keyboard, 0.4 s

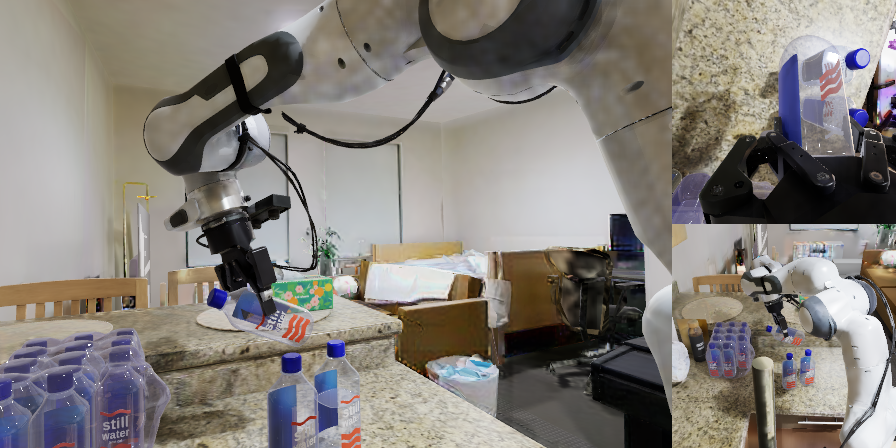R -131 134 612, 33 94 -1, 65 -24 -72, 67. Camera 360, 0 -1 100, 100 2 0

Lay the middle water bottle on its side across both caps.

> d34 r11 s21 i5 q6 l14 x40
